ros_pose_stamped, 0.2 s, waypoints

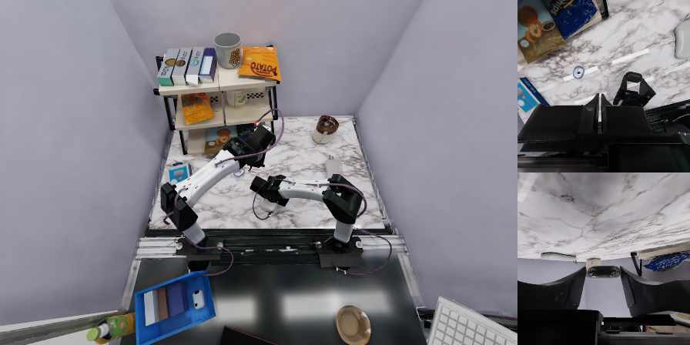R 278 -68 79, 51 -21 -83, 44 89 4, 69. L 302 47 240, 60 -17 -78, -28 -96 0, 0. Camera -166 47 964, 49 0 -87, -1 -100 0
right_pose: {position: {x: 0.2776, y: -0.0681, z: 0.0793}, orientation: {x: 0.225, y: 0.931, z: -0.045, w: 0.284}}
right_gripper: {position: 0.0687}
left_pose: {position: {x: 0.3021, y: 0.0470, z: 0.2402}, orientation: {x: 0.935, y: -0.132, z: 0.327, w: 0.045}}
left_gripper: {position: 0.0000}

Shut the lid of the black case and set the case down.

right_pose: {position: {x: 0.2575, y: -0.0830, z: 0.0493}, orientation: {x: 0.230, y: 0.958, z: -0.040, w: 0.168}}
right_gripper: {position: 0.0275}
left_pose: {position: {x: 0.3026, y: 0.0465, z: 0.2406}, orientation: {x: 0.935, y: -0.131, z: 0.327, w: 0.045}}
